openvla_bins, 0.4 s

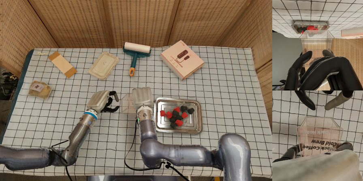R 8 61 758, -24 36 90, -7 -93 35, 68, tips -2 87 130, -8 143 144, -23 81 103, -33 82 79, -50 83 72. L -84 62 757, 89 12 45, -5 -93 36, 21, tips 14 94 114, 37 113 139, 35 78 87, 45 82 71, 57 84 57. Camera 857, 1 -37 -93

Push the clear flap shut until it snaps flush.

128 128 128 128 128 128 53 128 128 128 128 128 128 128 128 128 128 128 128 128 128 128 121 127 124 128 128 128 50 128 128 128 128 128 128 128 128 128 128 128 128 128 128 128
